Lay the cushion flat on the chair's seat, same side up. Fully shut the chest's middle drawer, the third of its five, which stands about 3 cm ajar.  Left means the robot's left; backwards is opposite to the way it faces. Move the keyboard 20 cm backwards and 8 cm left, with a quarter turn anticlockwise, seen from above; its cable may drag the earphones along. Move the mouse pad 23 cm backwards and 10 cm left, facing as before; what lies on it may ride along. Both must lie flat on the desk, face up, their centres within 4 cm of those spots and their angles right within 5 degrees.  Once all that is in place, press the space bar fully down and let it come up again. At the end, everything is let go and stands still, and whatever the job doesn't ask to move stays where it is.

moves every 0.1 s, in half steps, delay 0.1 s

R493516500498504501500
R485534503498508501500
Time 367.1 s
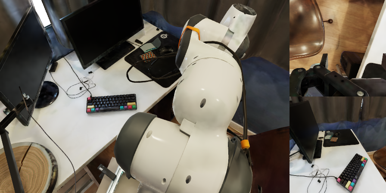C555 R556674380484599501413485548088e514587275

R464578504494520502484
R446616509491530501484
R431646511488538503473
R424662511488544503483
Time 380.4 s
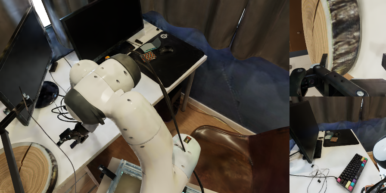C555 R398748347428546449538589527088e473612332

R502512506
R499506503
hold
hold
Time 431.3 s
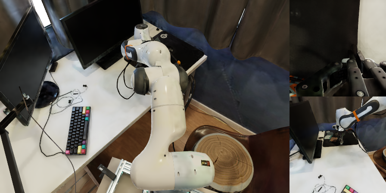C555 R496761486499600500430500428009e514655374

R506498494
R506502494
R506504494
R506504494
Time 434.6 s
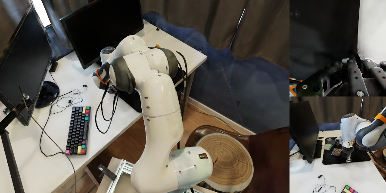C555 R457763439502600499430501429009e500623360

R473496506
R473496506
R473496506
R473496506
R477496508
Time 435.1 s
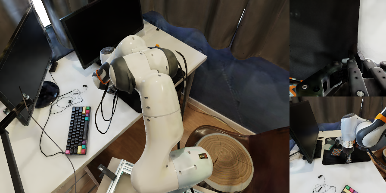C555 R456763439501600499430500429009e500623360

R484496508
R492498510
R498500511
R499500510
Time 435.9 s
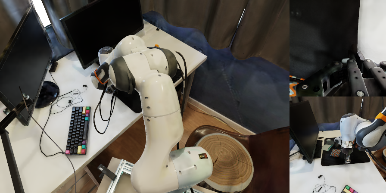C555 R453762439500600500430500428009e499623359

R503504505
R505504504
R504504502
R504506502
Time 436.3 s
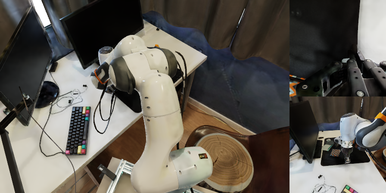C555 R453762439500600500430500428009e499623360

R504504502
R504504502
R504502502
hold
hold
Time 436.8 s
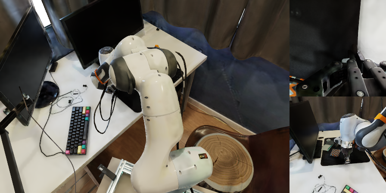C555 R454762440500600500431500428009e499624360

hold
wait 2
R502500499499502498518
R502500499499502498518
R502500499499502498517
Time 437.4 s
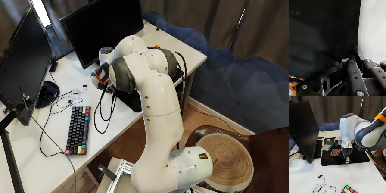C555 R454762440500600500431500428022e499624360

R501500494497502499508
R499502491
R499502491
R499502491
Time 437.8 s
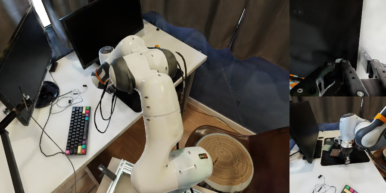C555 R454762440500600500431500428027e499624360

R498500494
R497498495
R496498498
R496498498
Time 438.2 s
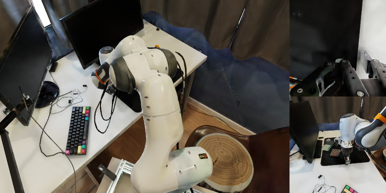C555 R454762440501600499431500428027e499623360

R496484498
R496470498
R494432494
R495396489501504502500
R476396444501518502495
R458412399500532500495
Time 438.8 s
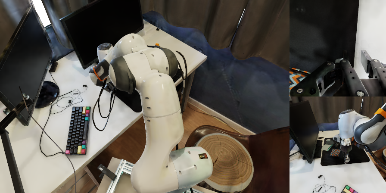C555 R451752440500600500428500431023e499619356

R442448352498542501492
R432476327499548498495
R431490321500550500492
R432494327503552501495
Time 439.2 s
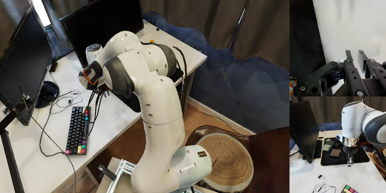C555 R440749420501600498416500446016e496611348

R438494332506554501492
R443492339506554501495
R448492350507552503493
R452490360507550503500
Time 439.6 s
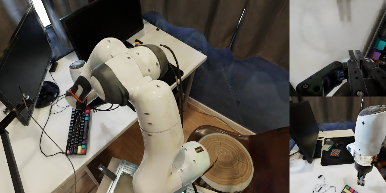C555 R425751393502600497404501471005e489606338

R463490385507544503495
R471488404505538504500
R486488435505528504500
R496488457505522504500
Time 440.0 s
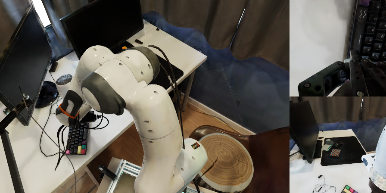C555 R418751378502600498401502487002e486604333

R506488480505514504500
R509488492505510504500
R511488495503508505499
R511488498503506505499
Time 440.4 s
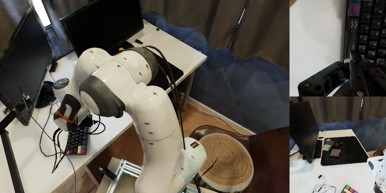C555 R418751377502600498400502490002e485603331

R509488496502504503499
R509488496504504502499
R508488495
R506492494
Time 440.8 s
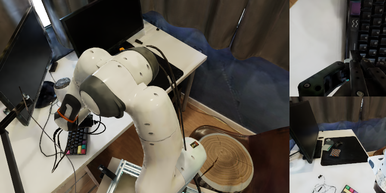C555 R419750376501600499400501492002e486602330

R503494493
R501498497
hold
R499504503
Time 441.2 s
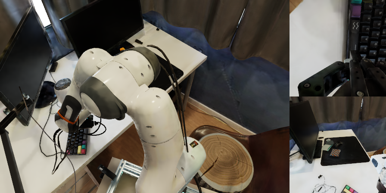C555 R420749376501600500400501493002e486601329

R498504504
R497504502
R497504502
R497504502
R497504502
R497504502
R497504502
R496516501
R494528499
R494542499
R493552500
R494550502
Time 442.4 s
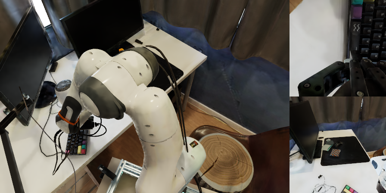C555 R420753375500600499400500493002e485603330

R494544506
R494534509
R495526510
R495516510
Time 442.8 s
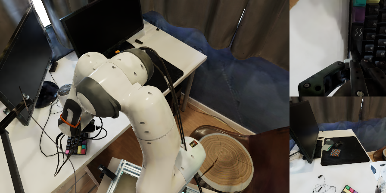C555 R419758374500600499400500493001e482605332

R497514509
R495514508
R495514508
R495514508
R495514508
R497514507
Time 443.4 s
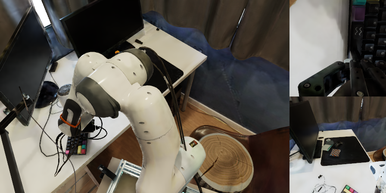C555 R419758375500600500400500493001e482606333

R496514505
R498514504
R498514504
R497514502
R497514502
R497514502
R497514502
R497502502
R497490502
R499456503
R504424502
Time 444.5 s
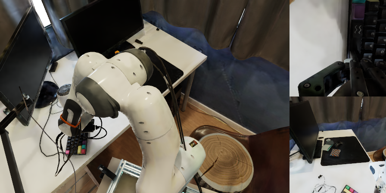C555 R419757376500600500400500493001e483605332

R537392505500498500520
R570366505497498499520
R609356506496498498540
R638358503494498499535
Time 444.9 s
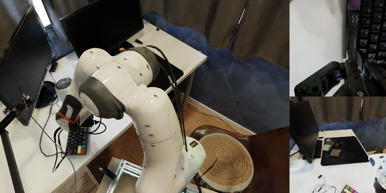C555 R422745380500600502400500494022e489599327

R648368497494498499540
R644378490494496499540
R625396483497496499540
R607412481497494499537
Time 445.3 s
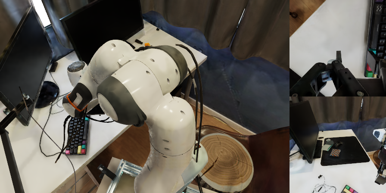C555 R441727385500600502400500494060e503590316

R581434478496496501533
R563452476496496501524
R544468476496496501516
R530480476496496501507
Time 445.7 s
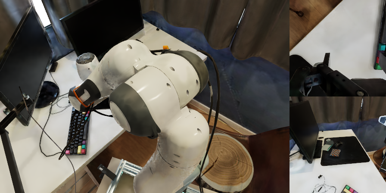C555 R448721385500600502400500494089e509587310

R524486477496496501500
R522486479494496499500
R520486480496496501500
R519486481496496501500
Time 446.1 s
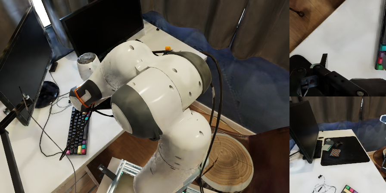C555 R449721384500600501400500493088e510587308

R518486484
R513488487
R506492491
R499498496
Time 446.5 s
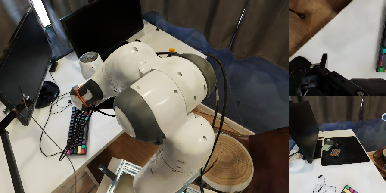C555 R451719382500600500400500492088e511586306

hold
R497504502
R498504504
R498504504
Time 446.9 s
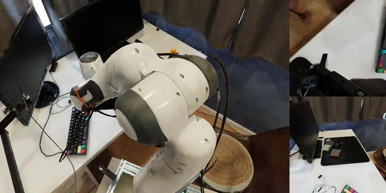C555 R451719381500600500400500492088e512586306

R498504504
R497504502
R497504502
R497504502
R497504502
R497502502
R496502505
R496500505
R496500505
R496498505
R498500504
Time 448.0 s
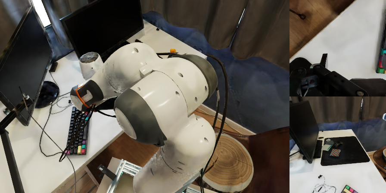C555 R451720382500600500400500492088e511586306

hold
hold
hold
hold
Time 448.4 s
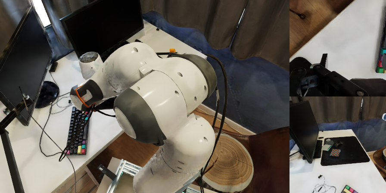C555 R451720382500600500400500492088e511586306

done
